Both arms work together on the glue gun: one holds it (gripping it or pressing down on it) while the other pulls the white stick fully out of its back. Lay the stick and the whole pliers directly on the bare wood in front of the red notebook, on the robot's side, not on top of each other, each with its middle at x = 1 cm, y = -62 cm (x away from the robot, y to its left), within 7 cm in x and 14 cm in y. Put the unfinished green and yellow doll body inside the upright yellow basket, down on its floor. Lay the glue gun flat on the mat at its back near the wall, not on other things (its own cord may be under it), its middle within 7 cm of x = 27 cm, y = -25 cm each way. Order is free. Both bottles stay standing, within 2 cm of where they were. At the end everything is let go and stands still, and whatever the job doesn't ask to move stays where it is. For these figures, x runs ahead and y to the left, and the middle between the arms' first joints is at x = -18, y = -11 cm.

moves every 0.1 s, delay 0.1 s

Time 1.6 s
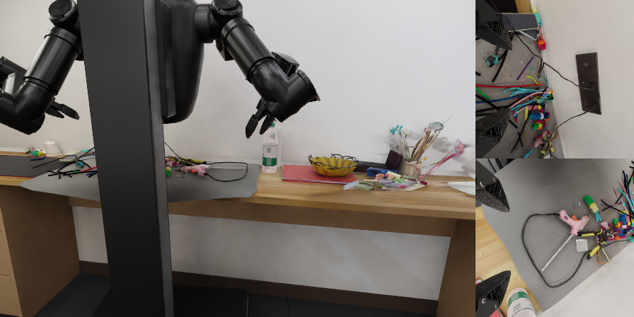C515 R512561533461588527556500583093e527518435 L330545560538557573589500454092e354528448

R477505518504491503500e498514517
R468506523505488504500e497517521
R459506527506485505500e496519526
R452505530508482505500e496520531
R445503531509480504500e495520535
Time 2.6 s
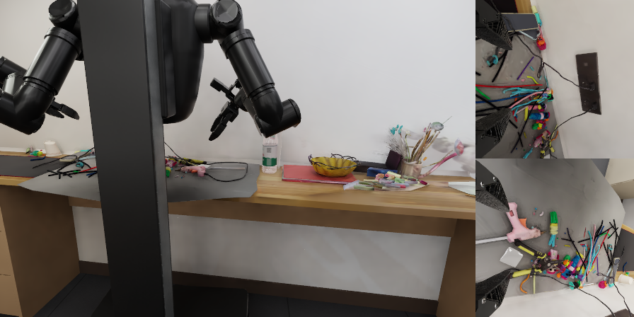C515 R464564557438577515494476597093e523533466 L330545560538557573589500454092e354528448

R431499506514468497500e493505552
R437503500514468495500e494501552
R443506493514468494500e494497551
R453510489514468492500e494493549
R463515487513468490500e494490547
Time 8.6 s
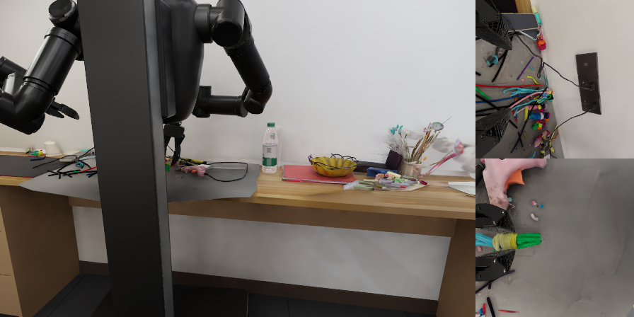C515 R426591548478597490403477491026e516521523 L330545560538557573589500454092e354528448

R504484503
R503489503
R501495503
R501498502
R501499502e502496504
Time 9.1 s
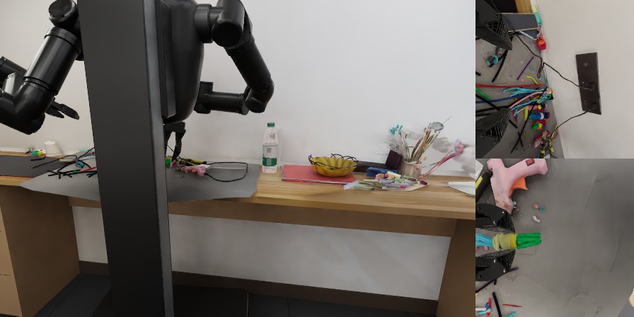C515 R427586548478597490403477491026e517520524 L330545560538557573589500454092e354528448

R501499502e502496504
R502499502
hold
hold
R503500501e503498500
R512501502499504499490e510496499
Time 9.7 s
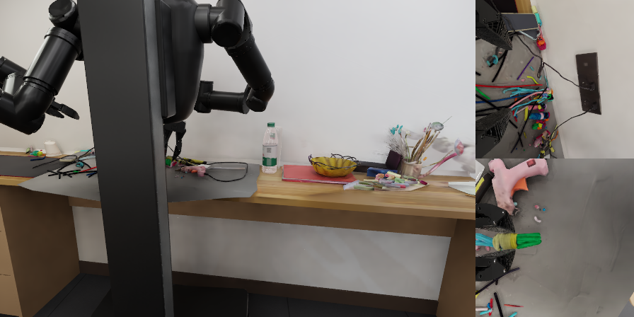C515 R428586549478597491403477492026e519519524 L330545560538557573589500454092e354528448

R524501503496508498490e519493496
R537501505495512497490e528488494
R548500507494516497490e536483490
R557497506493519496490e542479486
R564495505492521495490e545474482
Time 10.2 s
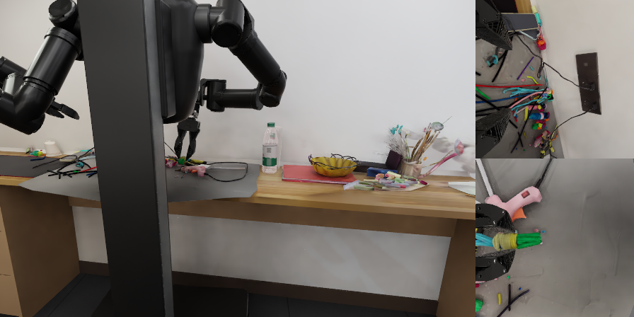C515 R445586551480597486403482514026e531513520 L330545560538557573589500454092e354528448

R569492503492524495490e546469478
R574488501493526494490e547464473
R576485497493527493490e544460468
R575482493492529493490e540457464
R574479488493530493490e535455460
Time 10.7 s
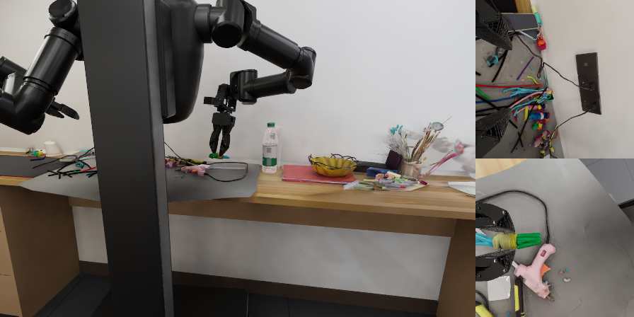C515 R481580550482596480419497559026e554496507 L330545560538557573589500454092e354528448

R571477484494529493490e529454457
R566476481494528493490e522455457
R560476479495527493490e516458458
R552477476495525493490e510461459
R544478476496523494490e505465463
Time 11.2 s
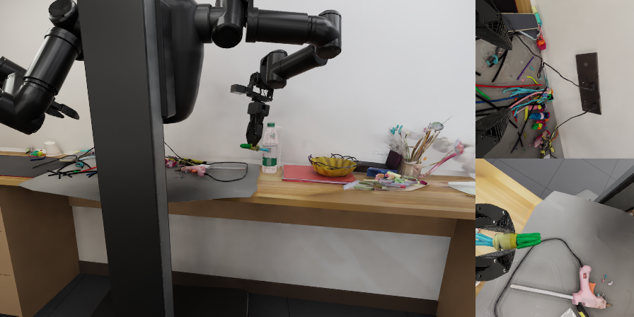C515 R515568540483596478460514591026e566474486 L330545560538557573589500454092e354528448

R536481478497520495490e502470467
R529484481498516496490e499476473
R520489485498512497490e498483481
R511493492499507498490e499490489
R503497498e499496496
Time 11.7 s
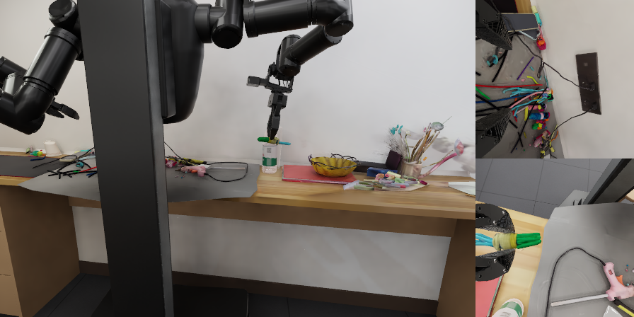C515 R530560530483596478490521597026e567461472 L330545560538557573589500454092e354528448

hold
hold
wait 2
R503501502e500501501
R509504508501503500490e500502502
R518507516502505499490e501505505
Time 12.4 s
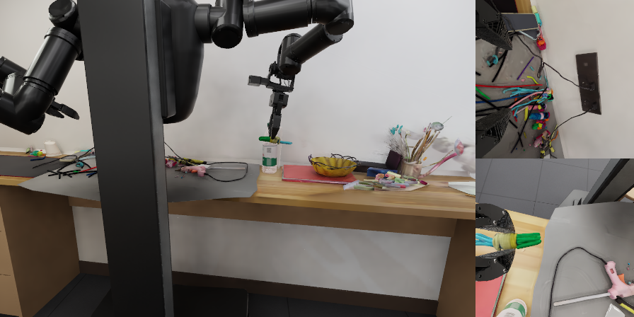C515 R532560531483596479492520598026e567461471 L330545560538557573589500454092e354528448

R526510523502507499490e501508509
R534512529503509498490e501510511
R541514532504511498490e501511513
R547515532504512498490e501512514
R553516531503513497490e500513515
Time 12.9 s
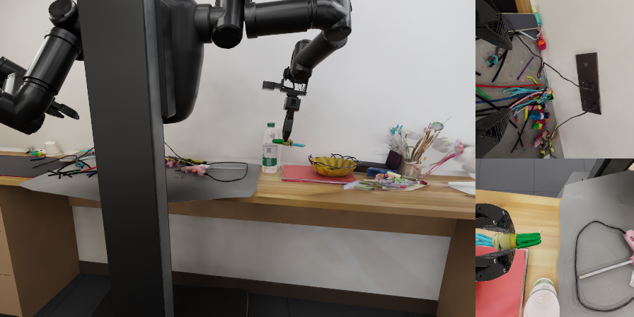C515 R548566544483598487507515599026e567465476 L330545560538557573589500454092e354528448

R555516529504513497490e500514516
R557516526504513496490e499513516
R557515521503514496490e498513516
R554514518504513496490e498513515
R552512512503512496490e498512514
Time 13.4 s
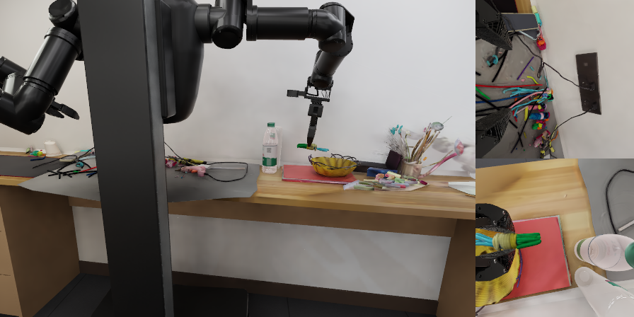C515 R577573558487599497531507595026e567472484 L330545560538557573589500454092e354528448

R547510508502511496490e497511513
R541508506503510497490e497510511
R533506503502508497490e498508509
R524505501501506498490e498506507
R513503501501503499490e499504505
